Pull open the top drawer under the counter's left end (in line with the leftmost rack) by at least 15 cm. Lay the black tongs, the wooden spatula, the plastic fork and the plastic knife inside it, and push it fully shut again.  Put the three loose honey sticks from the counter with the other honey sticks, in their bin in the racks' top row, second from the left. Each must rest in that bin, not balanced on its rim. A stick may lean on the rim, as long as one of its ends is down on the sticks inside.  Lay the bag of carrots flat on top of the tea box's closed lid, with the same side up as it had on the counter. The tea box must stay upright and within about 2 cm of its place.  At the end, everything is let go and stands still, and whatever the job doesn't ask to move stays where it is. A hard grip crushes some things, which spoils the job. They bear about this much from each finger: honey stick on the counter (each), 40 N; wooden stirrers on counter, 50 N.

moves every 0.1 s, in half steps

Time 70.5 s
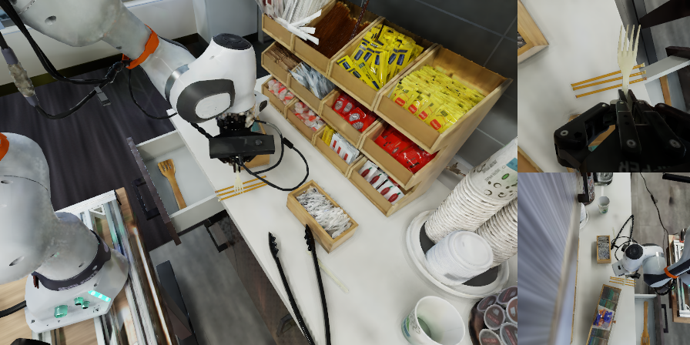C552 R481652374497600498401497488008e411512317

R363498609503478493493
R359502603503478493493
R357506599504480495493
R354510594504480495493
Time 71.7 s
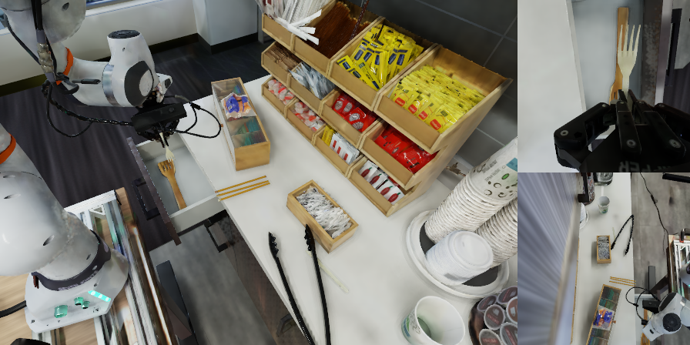C552 R424666409502600499410501456008e413515332

R483640530
R495644522
R500642519
R499626517
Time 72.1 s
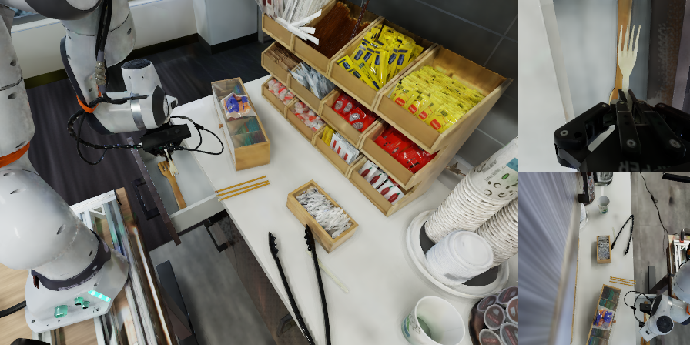C552 R422688411499600499410499457008e426527350

R501610516
R501592516
R503578515
R503572515
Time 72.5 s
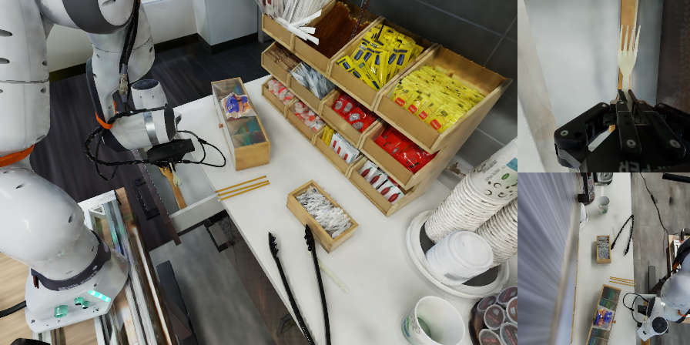C552 R421702411498600498410498457008e428537362

R503568512
R502562511
R502558511
R504540509
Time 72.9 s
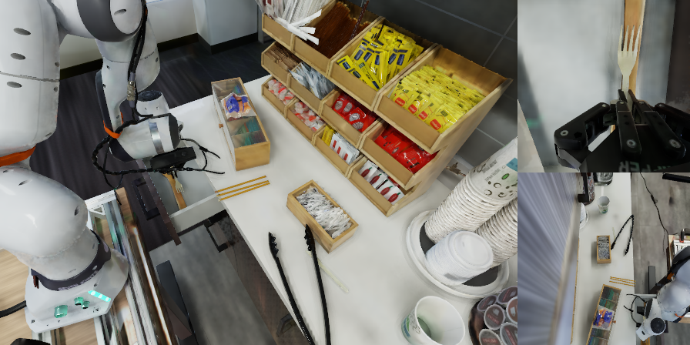C552 R421710411498600498410498457008e427544369

R504522509
R505508508
R505500508504500495493
R507496507504500495493
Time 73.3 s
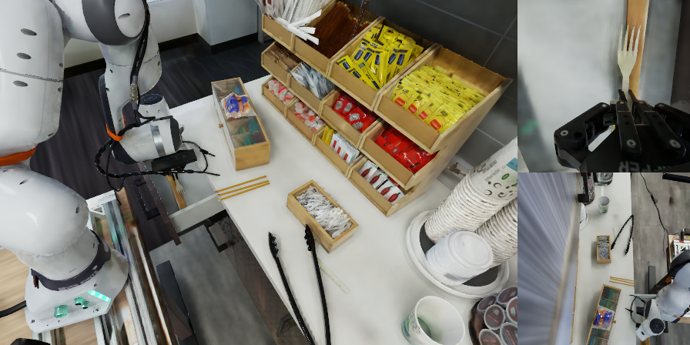C552 R421713412498600498410498457008e427547371

R504496507
R502496503
hold
hold
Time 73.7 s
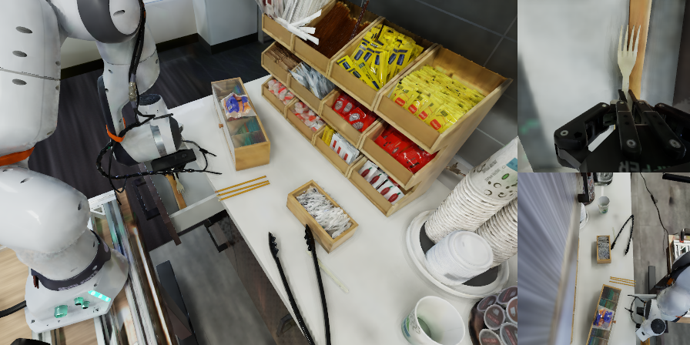C552 R421713413500600500410500457008e425546372

hold
hold
hold
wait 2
R496498498500500500516
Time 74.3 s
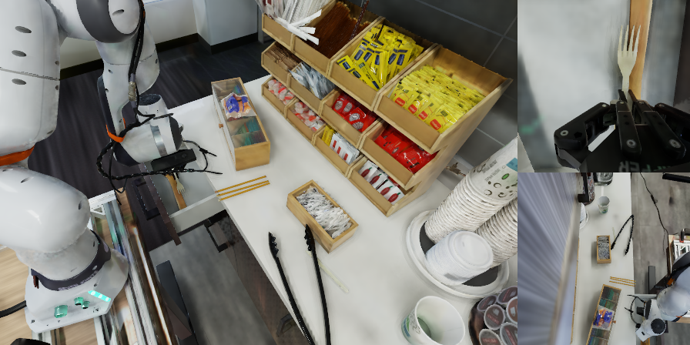C552 R422713413500600500410500457008e424546372

R491498494500500500516
R491498494500500500515
R493498493500500500505
R495498492
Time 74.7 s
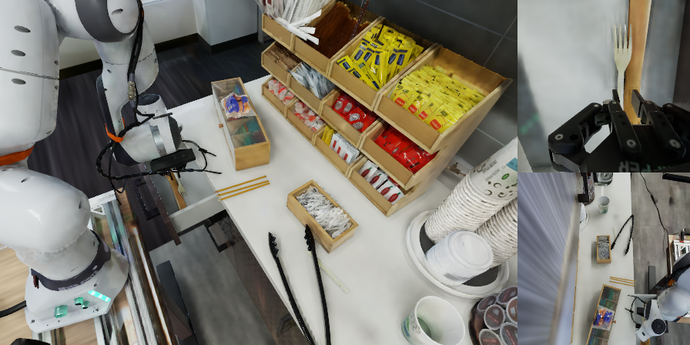C552 R421713413501600500410500457024e424546372

R497498492
R497498492
R496498491
R497498492
R498498494
R498498497
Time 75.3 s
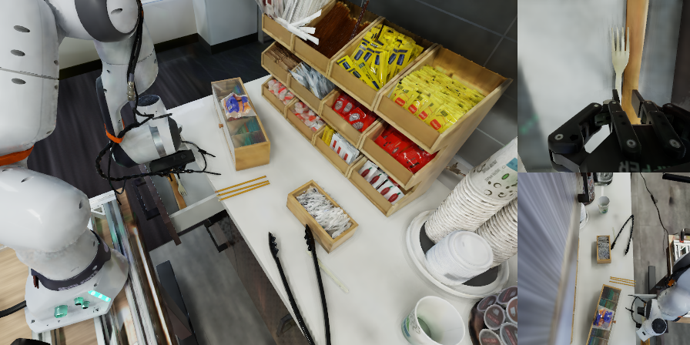C552 R421713412500600500410500457024e424546372

hold
hold
hold
hold
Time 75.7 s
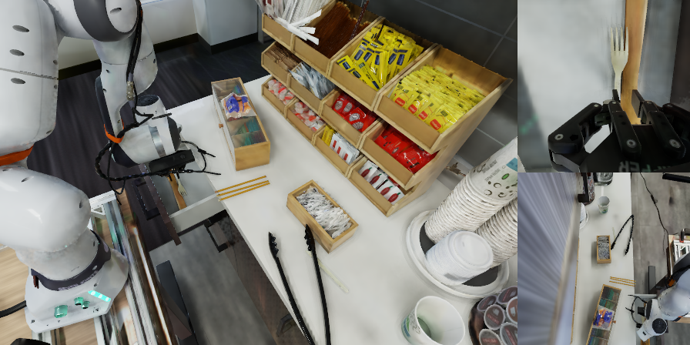C552 R420713412500600500410500457024e423546372

hold
hold
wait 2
R499472498500500500511
R496446498500500500511
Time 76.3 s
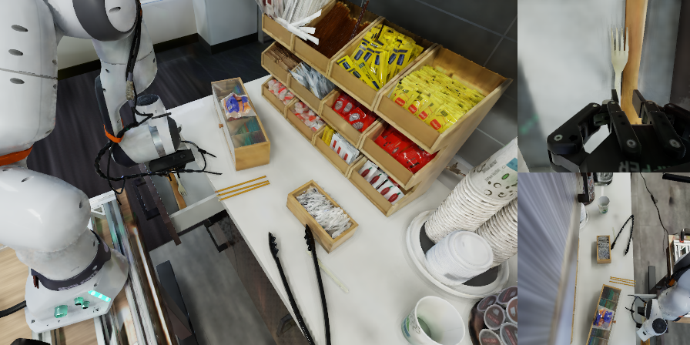C552 R420711412500600500410500457030e424545371

R495406496498500501508
R496376493
R502342489
R509320485
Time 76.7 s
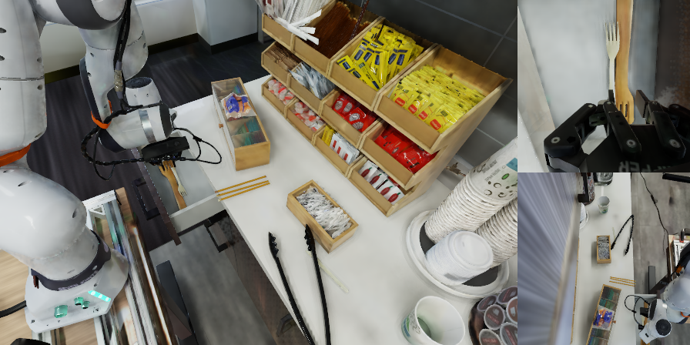C552 R418696414499600501409500458035e424534359

R520310475
R531308466
R562326446497496495500
R588344429497496495500
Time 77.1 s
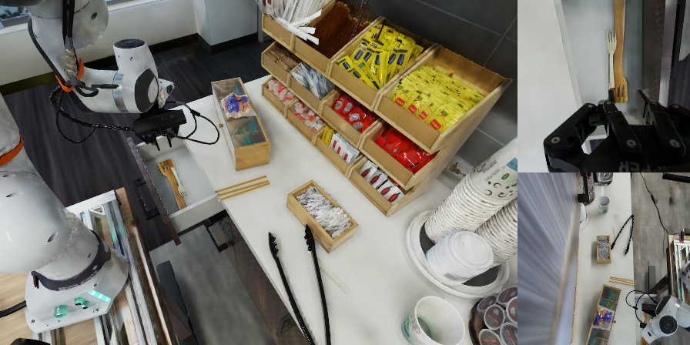C552 R423670412498600501409499459035e417518337

R619384412497498495500
R637414402
R645444400499500498500
R649464402
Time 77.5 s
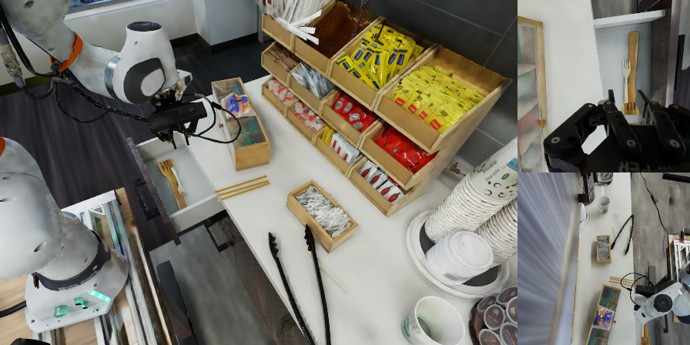C552 R443657399502600500408502461035e405512322

R646476401499502503500
R641480402
R634482397500502504500
R629482391
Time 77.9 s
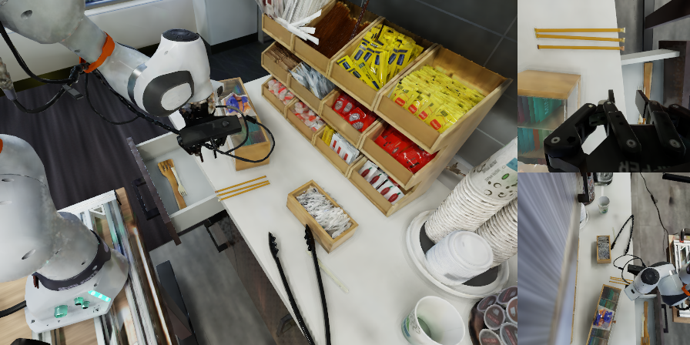C552 R465655383502600500407502464035e406512318

R622482383500500504500
R617484375
R611486366499500503500
R605486361
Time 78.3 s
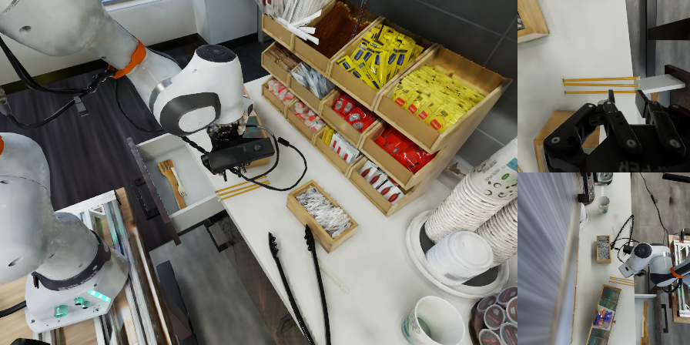C552 R482653364501600501406501467035e408511314

R598488353
R593490350497498502500
R588490346
R586492342498498504500
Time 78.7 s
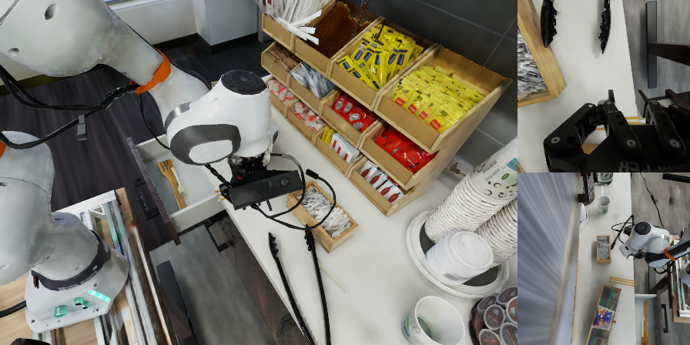C552 R495652341502600501405502469035e410511311

R585496341
R587502339498498504500
R586520342
R585536348496498505500
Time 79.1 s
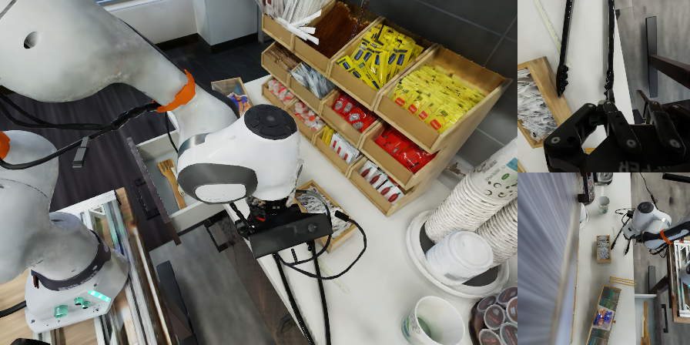C552 R505652318502600501404503471035e413512308

R574562374497496507500
R567582400496496505500
R554586439498494504500
R542584468499494503500
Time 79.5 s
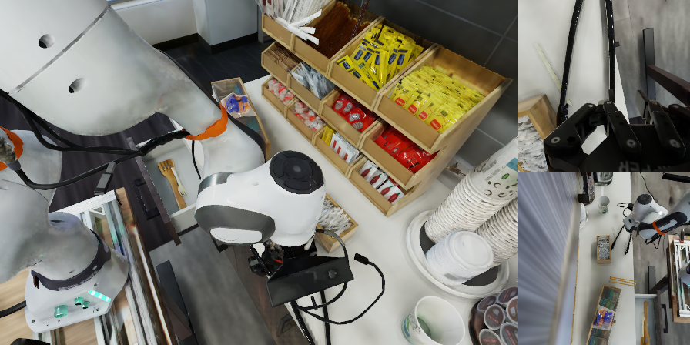C552 R510660303501600499404500471035e425514308

R535562487
R530538495
R528520496
R527510497
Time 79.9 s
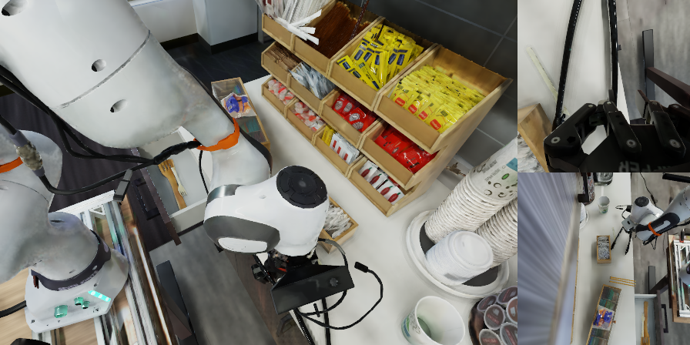C552 R511665302499600499405499470035e431516308

R525508498
R523508499
R519510497
R515510497
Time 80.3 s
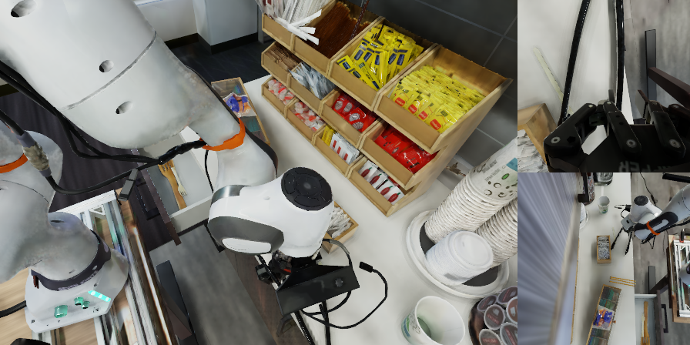C552 R513665302500600500405500469035e432517308

R508508497
R502504499
hold
R498496501
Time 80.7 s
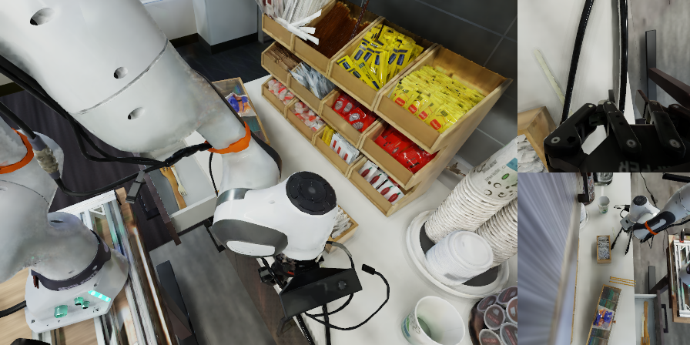C552 R514667302500600500405500469035e434518308

R498496501
R498496501
R498496501
R497496502
R497496502
R497496502
R497496502
R496496500
R496496500
R496496500
R496498500
R496500500
R494500502
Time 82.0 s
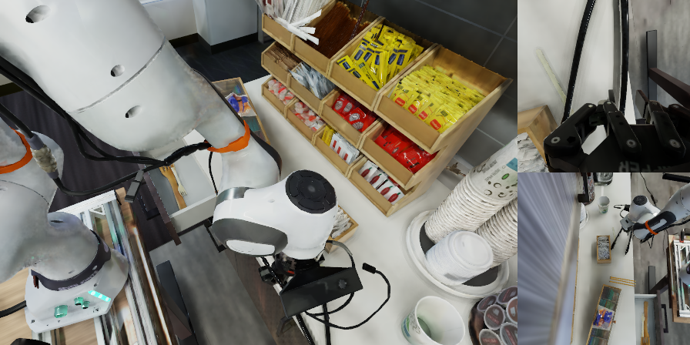C552 R515666302500600500405500469035e434517308

R496500500
hold
hold
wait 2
R498516497500498500506
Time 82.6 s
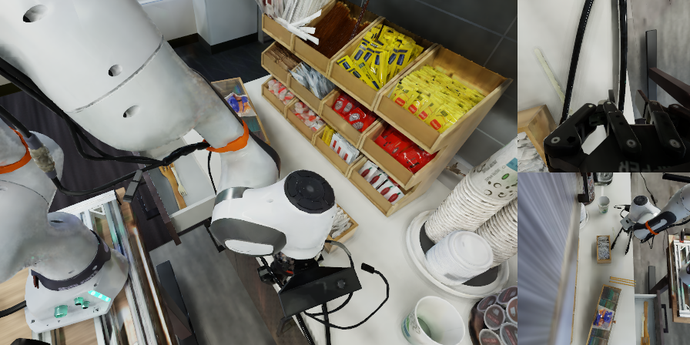C552 R514666302500600500405500469035e434517308

R497532495500498500506
R497548495500498500505
R501560494
R504562495
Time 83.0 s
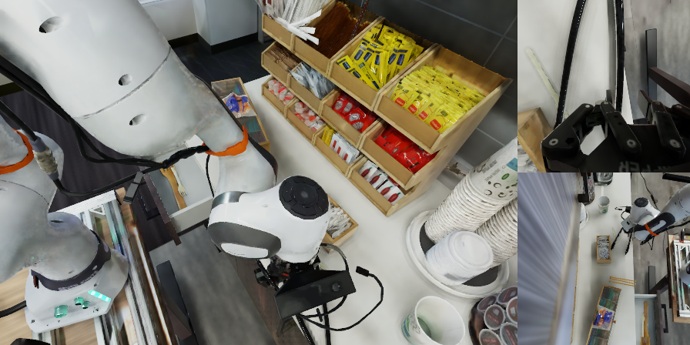C552 R512670302500600500405500469041e436518309

R508560495
R510544494
R513532494
R513520494
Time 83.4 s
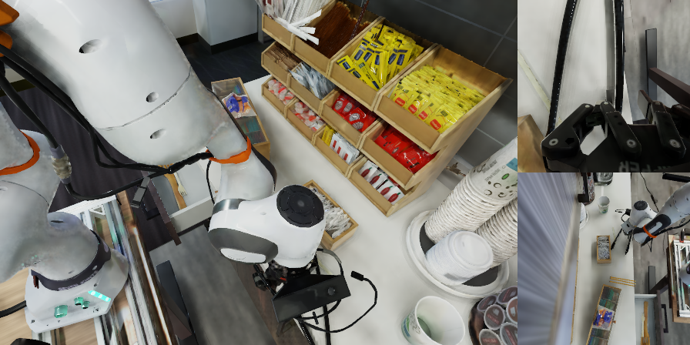C552 R512675302500600500405500469041e440520309

R516514495
R516512495
R516512495
R514512496
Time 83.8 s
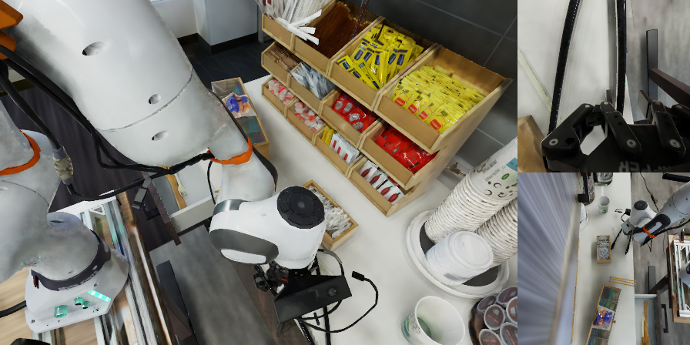C552 R512675302500600500405500469041e441521309

R511512498
R507510500
R503504501
hold
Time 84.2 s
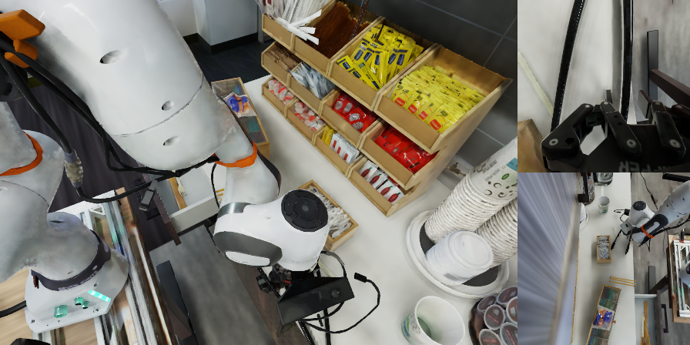C552 R514677302500600500405500468041e443522309

hold
R498496501
R497496499
R497496499
R497496499
R497496499
R497496499
R497496499
R497496499
R498496501
R498496501
R498496501
R496498500
R496500500
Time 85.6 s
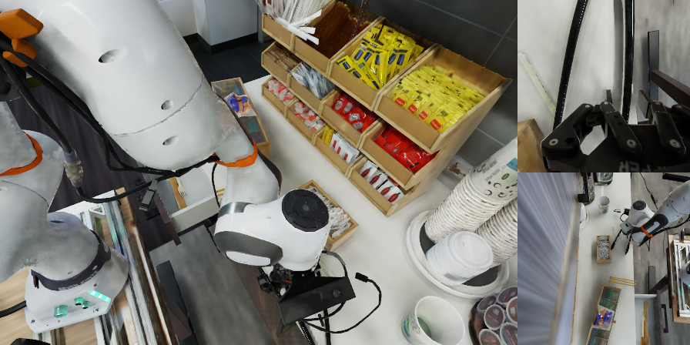C552 R514676301500600500405500468041e443522309

R496500500
R496500500500500500460
R496500500500500500460
R497500499500500500463
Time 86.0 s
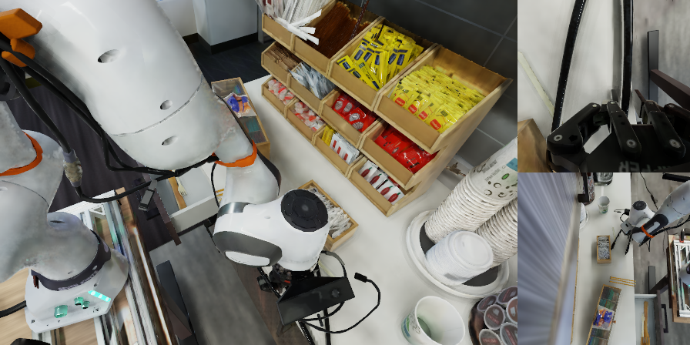C552 R514677301500600500405500468027e442522309

R498500501500500500474
R500500500500500500484
R500500500500500500495
R500500500500500500495
R500500500500500500495
R500472500
R500444500
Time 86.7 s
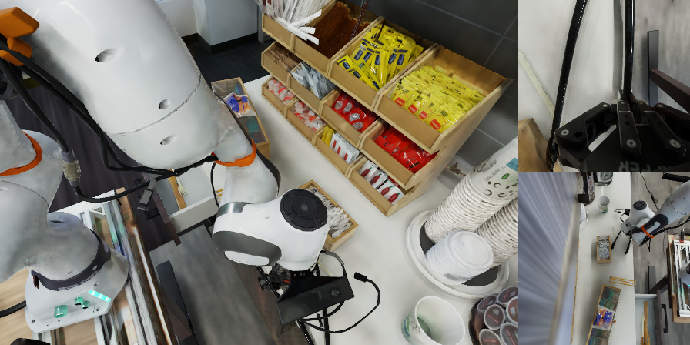C552 R514676302500600500405500468006e442521309

R500396500
R497354499
R483332525498498501495
R469326551498496501495
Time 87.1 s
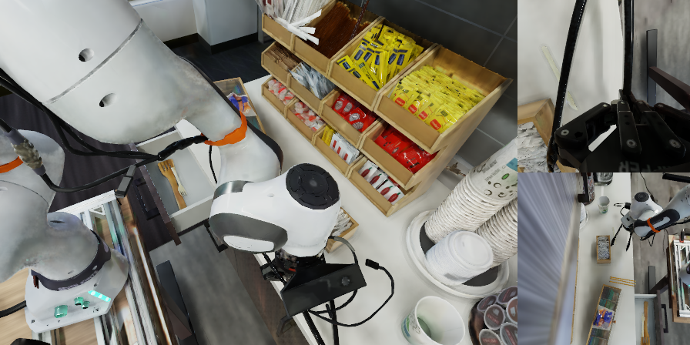C552 R514658303500600502406501467006e427515308

R446370597496490500495
R425418631496484500495
R410466653494480502495
R408492659494478502495
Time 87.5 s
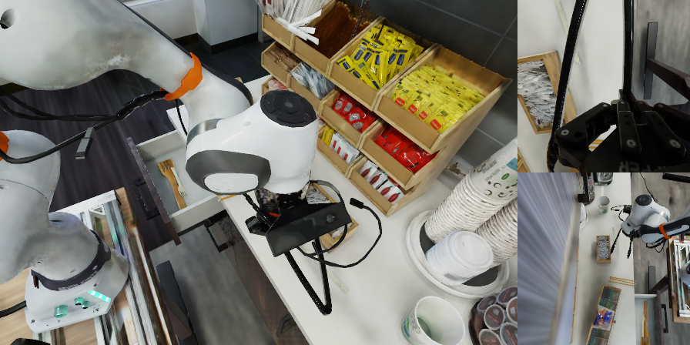C552 R506644323501600502409502458006e409511308

R410500656494478502495
R416500654494478502495
R418498653496478500495
R417496656498480501495
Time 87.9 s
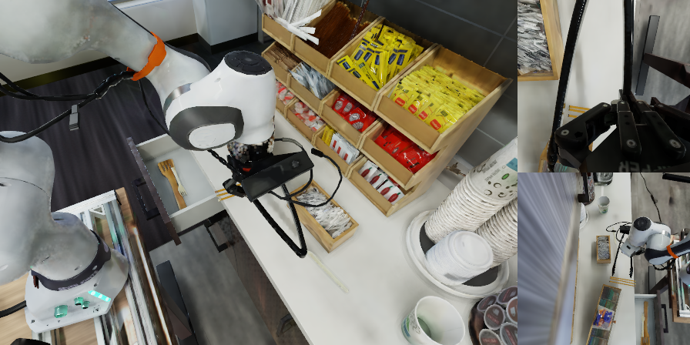C552 R494645344500600500415500447006e404511310

R409498654500480500495
R402500651500480500495
R391504641500482500495
R383506637500484500495
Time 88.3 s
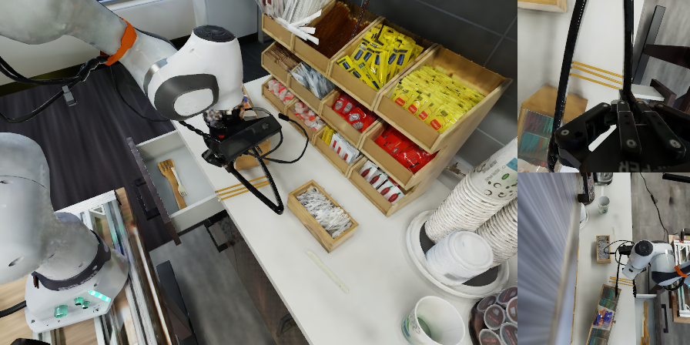C552 R480645366500600500422500437006e401511312

R374508626500488500495
R368510620502492499495
R359514610501496497495
R353516604501496497495
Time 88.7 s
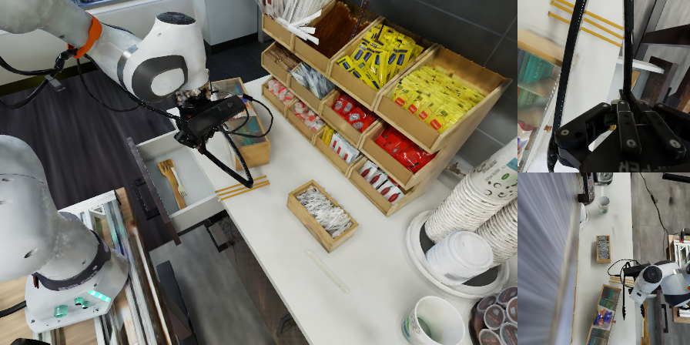C552 R457648386499600499428499431006e397511313

R346520594501496497495
R343520589503496498495
R343530585
R344538583503498501495
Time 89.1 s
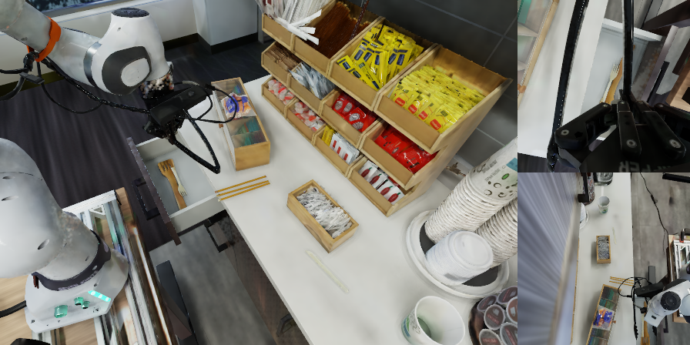C552 R434650397502600499431500428006e395512315

R370564572
R394588564
R432614549
R457634540502502506495
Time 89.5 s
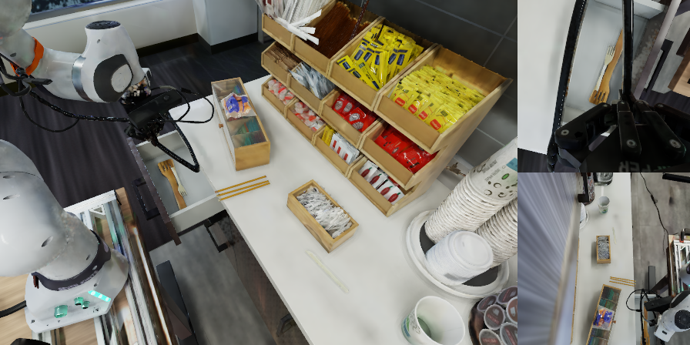C552 R420660403505600499432503427006e401513323

R473646532501502509495
R481652529501504513495
R483654530501504513495
R483656532500504512495e594602661
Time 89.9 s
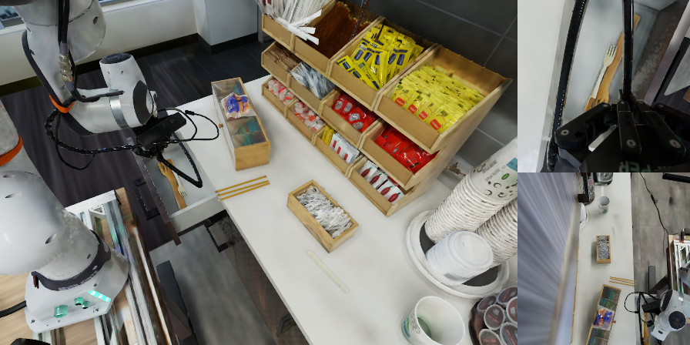C552 R419679403503600500432502427006e419520340

R486646533500504507495
R491636534
R508616538
R524602541
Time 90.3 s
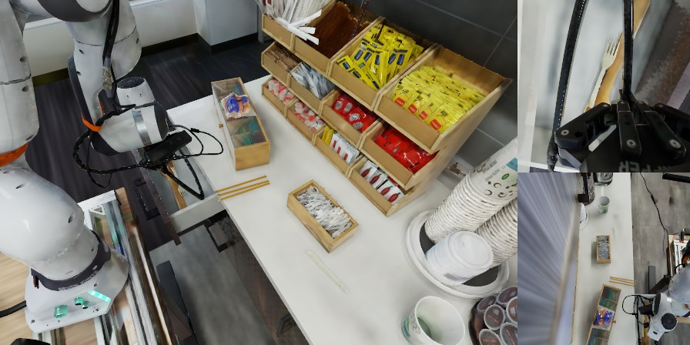C552 R418695405500600499431500428006e425531356

R533594543
R533590540
R522588531
R512586523
